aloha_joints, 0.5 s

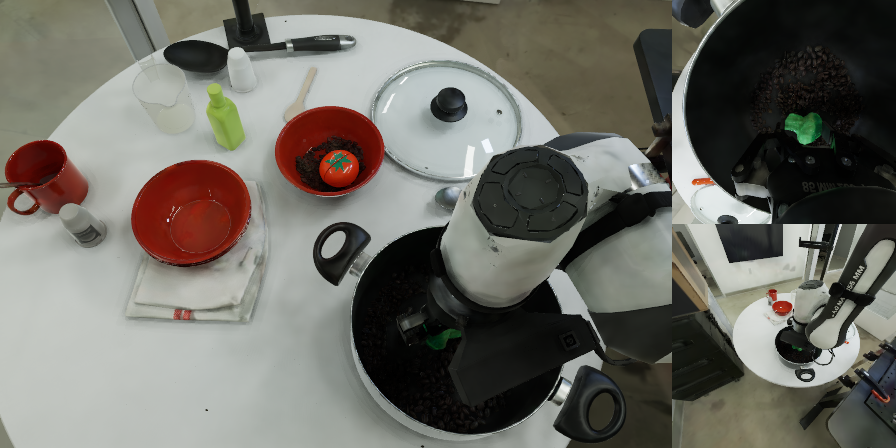R joints 13 44 0 -131 -12 174 88, 469 118 41, 0 0 -100, 89 45 0, 63. Camera 580 302 667, 5 -46 -89, -100 -7 -2
[0.218, 0.768, -0.004, -2.282, -0.209, 3.043, 1.538, 0.72]

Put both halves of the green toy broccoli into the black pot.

[0.219, 0.761, -0.005, -2.289, -0.209, 3.044, 1.538, 0.89]
